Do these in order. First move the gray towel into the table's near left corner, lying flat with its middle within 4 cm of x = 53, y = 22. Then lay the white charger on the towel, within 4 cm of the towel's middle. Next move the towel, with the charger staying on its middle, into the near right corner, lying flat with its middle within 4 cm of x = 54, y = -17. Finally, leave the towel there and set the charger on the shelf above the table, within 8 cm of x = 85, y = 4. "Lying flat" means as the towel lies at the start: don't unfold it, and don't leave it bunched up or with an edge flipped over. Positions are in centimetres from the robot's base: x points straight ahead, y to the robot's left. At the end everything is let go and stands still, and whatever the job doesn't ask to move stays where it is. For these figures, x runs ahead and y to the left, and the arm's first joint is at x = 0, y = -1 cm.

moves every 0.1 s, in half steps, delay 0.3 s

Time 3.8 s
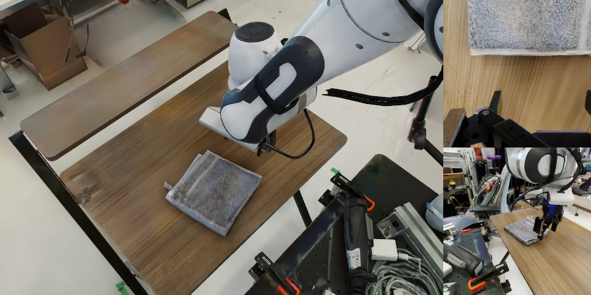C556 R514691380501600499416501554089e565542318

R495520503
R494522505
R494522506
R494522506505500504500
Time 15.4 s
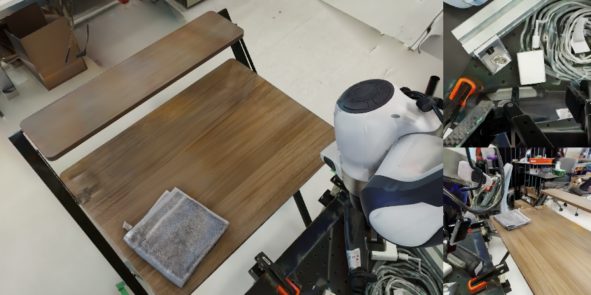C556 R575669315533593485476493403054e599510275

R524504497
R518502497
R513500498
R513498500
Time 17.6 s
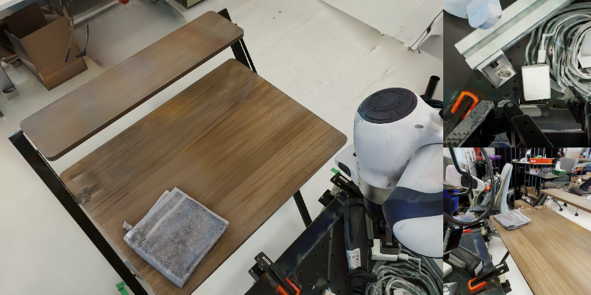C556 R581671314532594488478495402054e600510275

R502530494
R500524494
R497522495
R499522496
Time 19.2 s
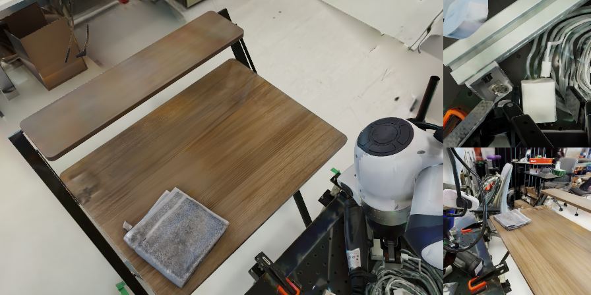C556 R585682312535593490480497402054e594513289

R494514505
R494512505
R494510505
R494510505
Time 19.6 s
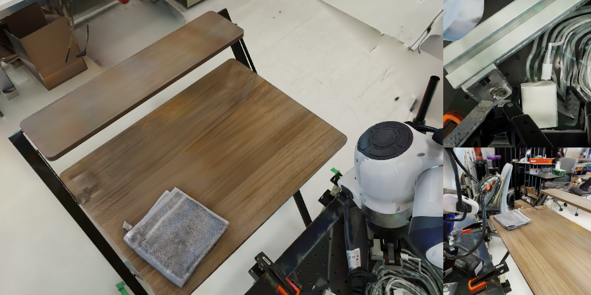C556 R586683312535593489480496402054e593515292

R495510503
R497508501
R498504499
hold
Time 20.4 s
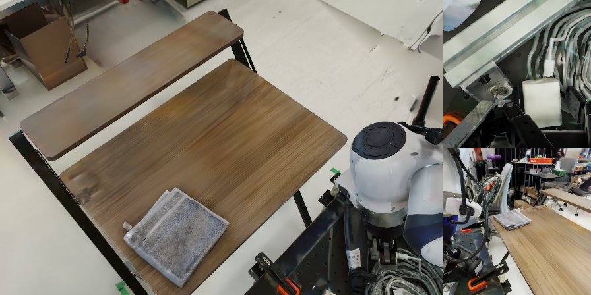C556 R585685312535593489478496403054e592516295

R500498500502500501460
R501498498500500500460
R503498499500500500462
R503498499500500500462
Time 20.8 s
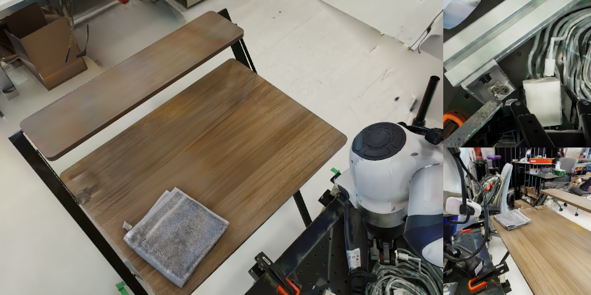C556 R585685312535593489478497402040e592516295

R503498499500500500462
R501498498
hold
hold
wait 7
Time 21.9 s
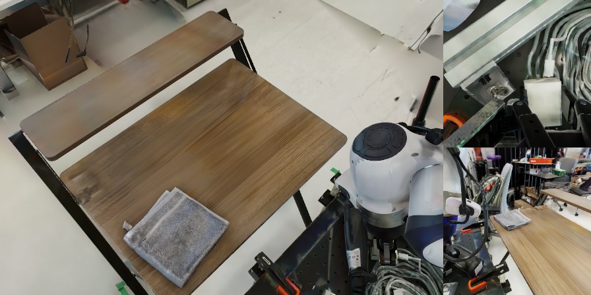C556 R585685312535593489478497402038e592516295

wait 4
R507496498496500499490
R514492496493500496490
R521488494491498495490
R527484494490498493490
R525474495490498493490
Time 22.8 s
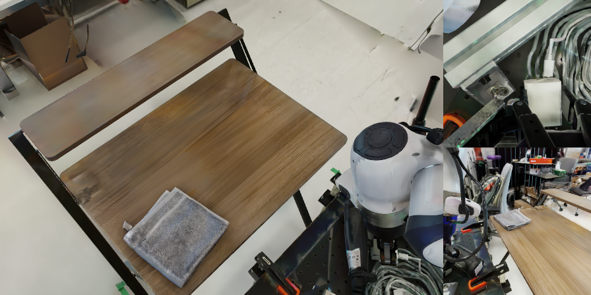C556 R585685312535593489478496403038e592516295

R520466498492498493490
R513456500493498496490
R511448499493498496490
R513432500493498496490
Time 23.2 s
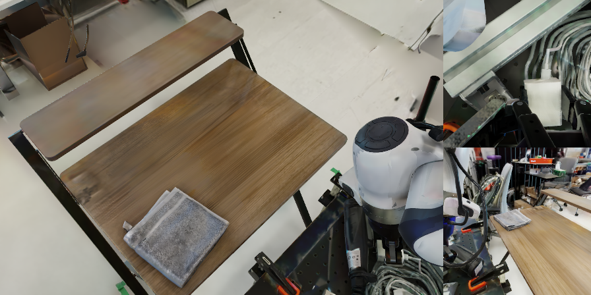C556 R587683311536592484477492403038e593515292

R513418500494496494490
R499394504497496495490
R484374505
R455390509503508499490
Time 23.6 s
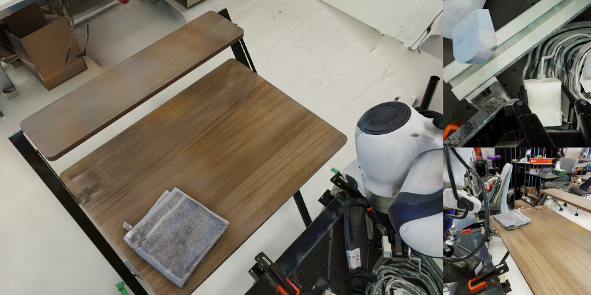C556 R589677311538591480476489403038e597512283

R431410512504518499490
R425436512503524499490
R417462511499532496490
R408482511498536493490
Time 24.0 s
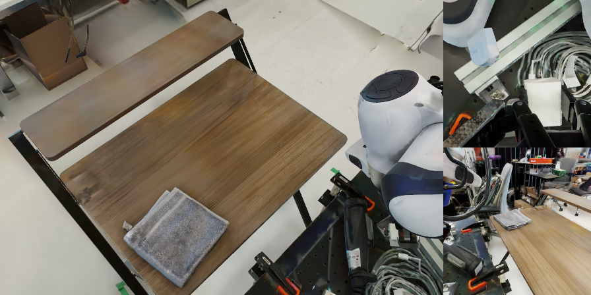C556 R584661312537591479473489404038e605510266

R408492511499536491490
R402502511497538491490
R398508510495540488490
R407510510495538490490
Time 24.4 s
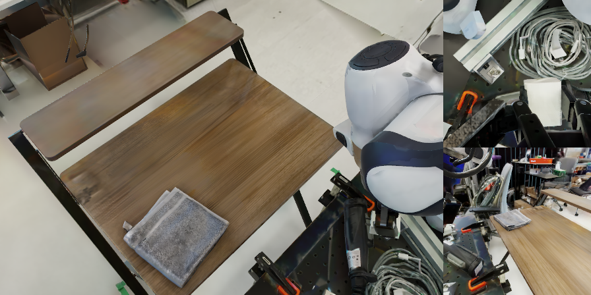C556 R574656314532592477461490408038e606510264

R403514509495538490490
R400516510495540490490
R409516509495536490490
R405520510495538490490
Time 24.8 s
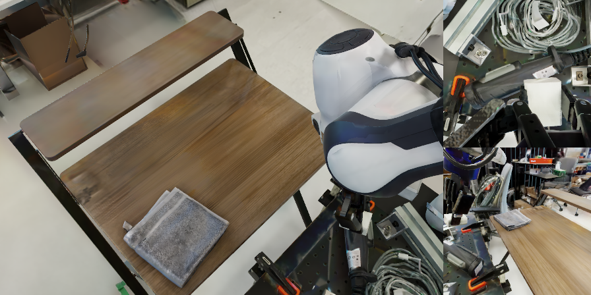C556 R561655315528592473445492417038e600510271

R403522509496538492490
R403524509496538492490
R398528510496538492490
R394532510496538492490
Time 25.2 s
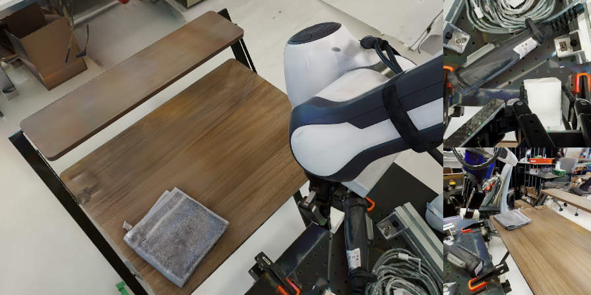C556 R548656317524592468431493428038e594511278

R389536511498538493490
R387540512497538495490
R387544512497538495490
R387546512497538495490
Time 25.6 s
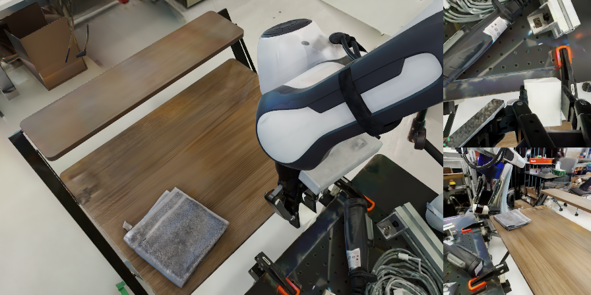C556 R536658318519592465419494441038e589513285

R415538509497528495490
R415540509497528495490
R409540509497532495490
R403540509497536495490
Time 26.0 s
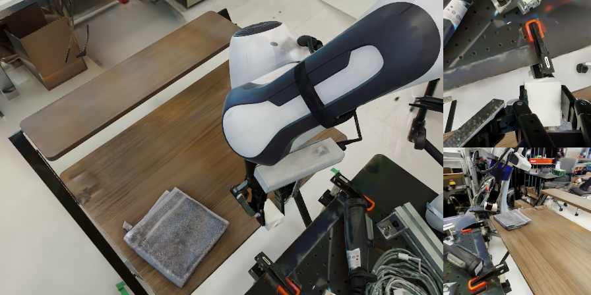C556 R522661320513592463410495456038e582517291

R394542508497538495490
R392546510497540495490
R394546508497538495490
R392548510497540495490
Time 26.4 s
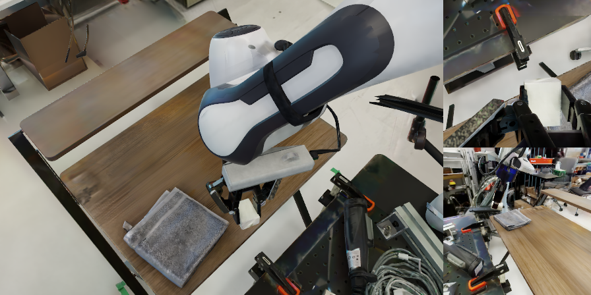C556 R511664321508592463405496469038e577521296

R392550510497540495490
R394550510497540495490
R398558510497540495490
R409564509497538497490
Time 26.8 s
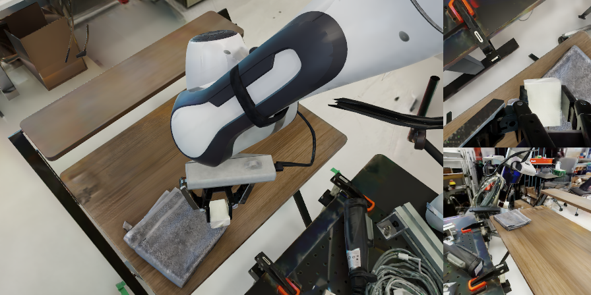C556 R497667323502593463401497487038e571525300

R420566508497536497490
R439558508495530496490
R456558507495526494490
R468556507497524495490
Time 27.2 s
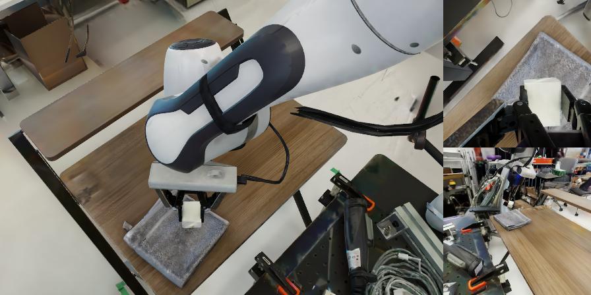C556 R483673324495593464400497506038e564531303

R475554505497522495490
R480552502497520495490
R483548501497516497490
R483546501497516497490
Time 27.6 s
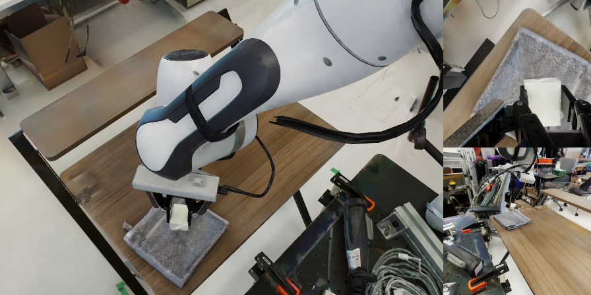C556 R479677325492593465401497515038e560535305

R485544500497516497490
R485544500497516495490
R485540500497512495490
R488536498497510497490
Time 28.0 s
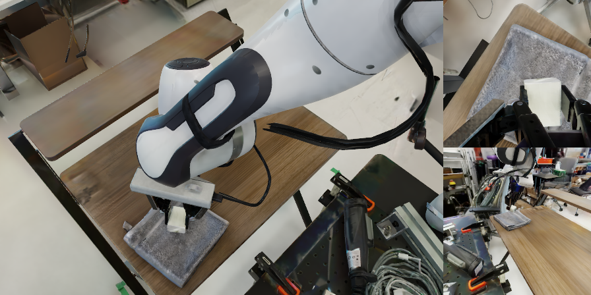C556 R477680325490593466402497522038e559537306

R490530499497508497490
R492528499497506497490
R492526499497506497490
R492524499497506497490
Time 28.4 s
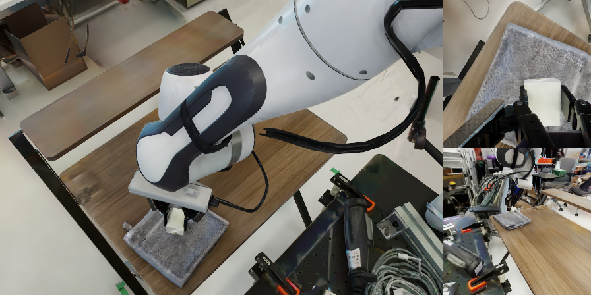C556 R477683325489593466403498525038e558538306

R492522499
R494518500
R496510499
hold
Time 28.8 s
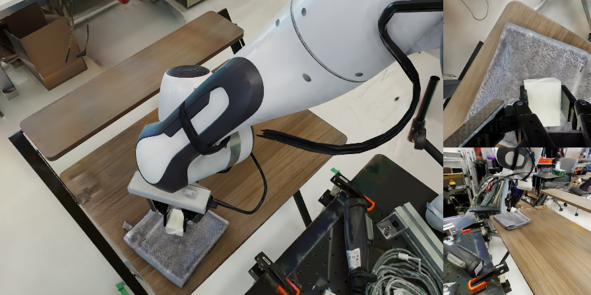C556 R476684325489593466404498527038e557539307

hold
R500494500
R502494501
R504494499
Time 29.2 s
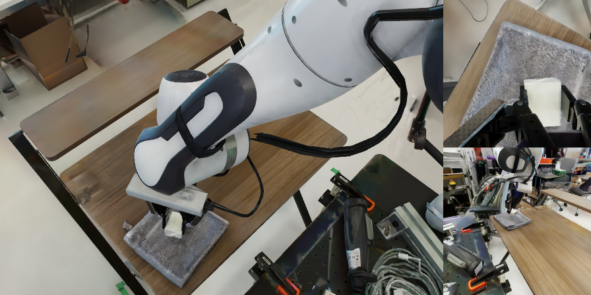C556 R475687325489593465404499528038e556541308

R504496499
R504496499
R504496499
R505496497
R505496497
R505496497
R505496497
R505496497
R505498497
R505498497
hold
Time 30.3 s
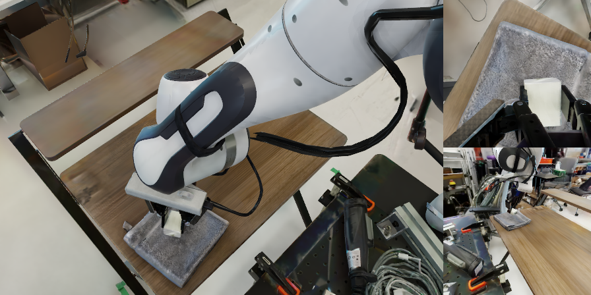C556 R475686325489593465404499528038e556541308

hold
hold
hold
hold
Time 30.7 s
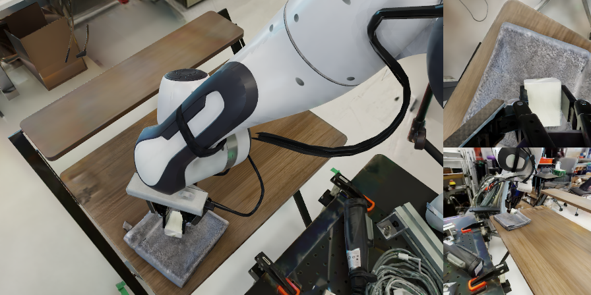C556 R476686325489593465404499528038e556541308

R497508501
R497516501
R497522501
R497526501
R496532501
R495534503
R492532504
R490528505
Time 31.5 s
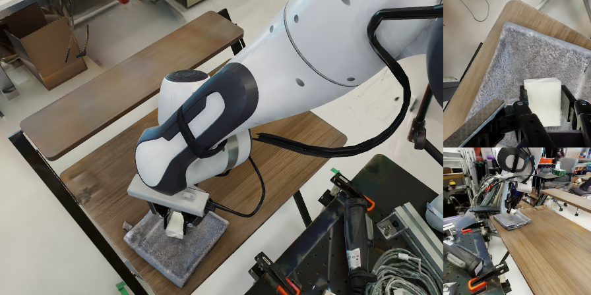C556 R476687325490593465404500528038e556541308

R489522507
R487518507
R487516508
R487516508
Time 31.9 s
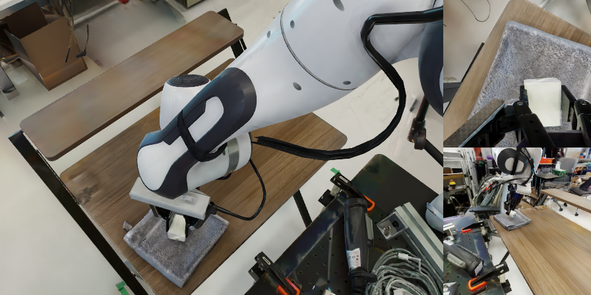C556 R477689324490593465404501528038e555542308

R487514507
R488512505
R491508501
R494502500
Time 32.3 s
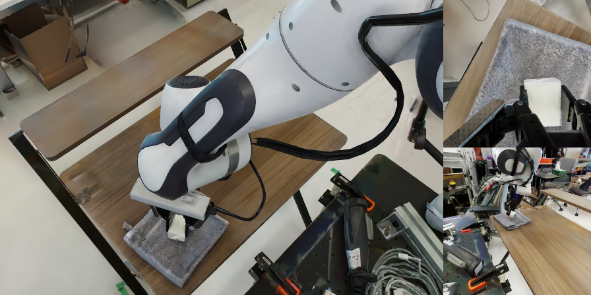C556 R477690325490593465404500529038e555543309

hold
R499496497
R499496497
R501496496
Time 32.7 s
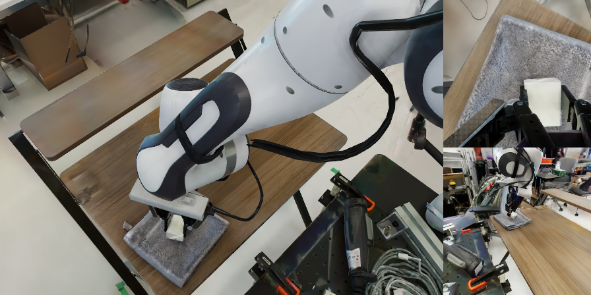C556 R476691325489593465404499528038e554544309

R501498496
R503498497
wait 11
R500496500500500500540
R499494502500500500540
R500490500500500500540
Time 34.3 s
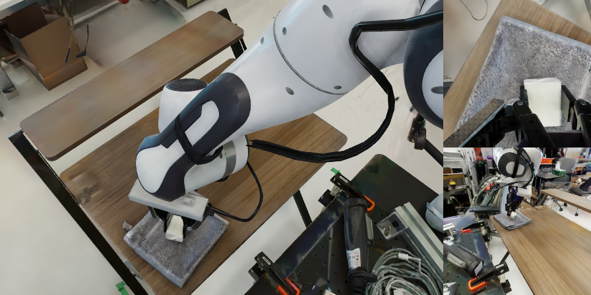C556 R476691325489593465404499528038e554544309

R502486501500500500540
R503470499500500500534
R503456499500500500526
R485460474506508494517
